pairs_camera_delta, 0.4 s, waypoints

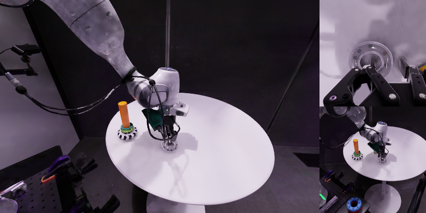R 38 165 611, 2 88 48, -41 -43 80, 46. Camera 454, -1 -88 -48

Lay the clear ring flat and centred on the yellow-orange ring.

position x=-2 y=-1 z=-2 rotation rx=+0.0 ry=-0.2 rz=+0.4 grip=-42
